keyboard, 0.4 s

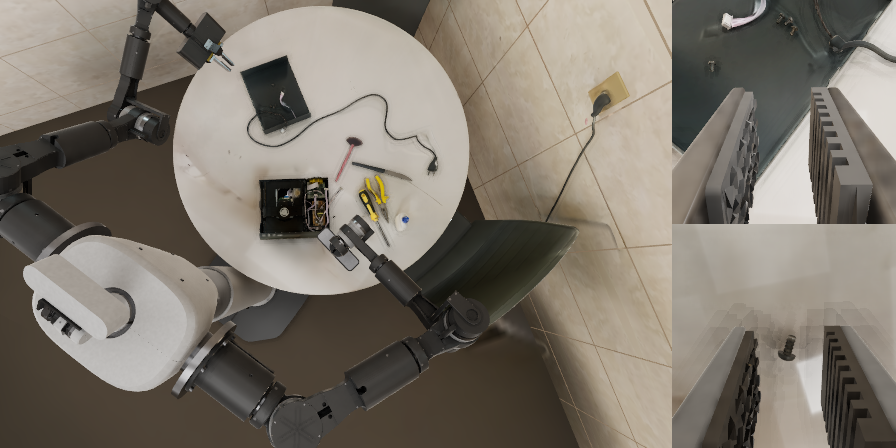R 5 1306 64, 0 100 0, 69 0 -73, 18. L -345 1200 653, 61 71 -37, -52 1 -85, 15. Camera 1338, 0 99 12, 100 0 0

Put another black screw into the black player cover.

R> a1 f13 w1 x1 L> x1
